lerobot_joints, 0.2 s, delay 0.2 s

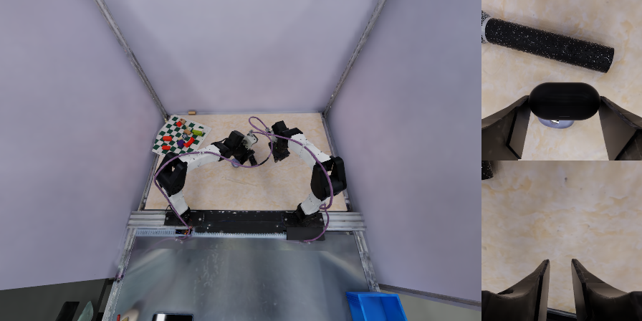R joints 21 92 73 -54 0 0, 302 -192 123, 25 11 -96, 36 -93 -2, 23. L joints -42 102 72 -16 1 13, 343 -3 110, 48 -48 -74, -80 -59 -13, 69. Camera -186 -29 974, 49 4 -87, 1 -100 -4
{"right_j1.pos": 21.0, "right_j2.pos": 91.8, "right_j3.pos": 72.9, "right_j4.pos": -53.9, "right_j5.pos": 0.1, "right_j6.pos": 0.3, "right_grip.pos": 27, "left_j1.pos": -42.4, "left_j2.pos": 101.9, "left_j3.pos": 71.5, "left_j4.pos": -16.2, "left_j5.pos": 1.3, "left_j6.pos": 13.3, "left_grip.pos": 79}

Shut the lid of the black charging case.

{"right_j1.pos": 20.4, "right_j2.pos": 91.6, "right_j3.pos": 72.5, "right_j4.pos": -51.1, "right_j5.pos": 0.9, "right_j6.pos": 0.1, "right_grip.pos": 25, "left_j1.pos": -36.1, "left_j2.pos": 115.4, "left_j3.pos": 93.1, "left_j4.pos": -50.9, "left_j5.pos": 6.2, "left_j6.pos": 20.8, "left_grip.pos": 32}
